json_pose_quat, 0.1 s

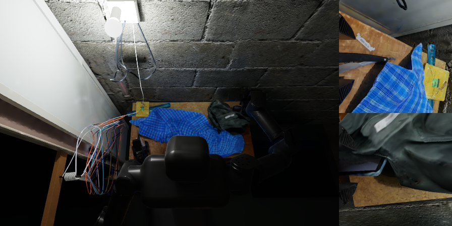R 470 -440 134, 4 -9 -100, 99 -16 5, 51. L 250 266 25, 65 18 -73, 27 -96 0, 63. Camera -36 55 1306, 37 0 -93, -1 -100 -1
{"right": {"position": [0.470, -0.440, 0.134], "rotation": [0.046, 0.760, 0.648, -0.014], "gripper": 0.051}, "left": {"position": [0.250, 0.266, 0.025], "rotation": [0.050, -0.922, -0.127, -0.362], "gripper": 0.063}}

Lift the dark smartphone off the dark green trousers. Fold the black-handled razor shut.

{"right": {"position": [0.470, -0.439, 0.127], "rotation": [0.044, 0.760, 0.648, -0.014], "gripper": 0.050}, "left": {"position": [0.254, 0.268, 0.021], "rotation": [0.050, -0.922, -0.128, -0.362]}}
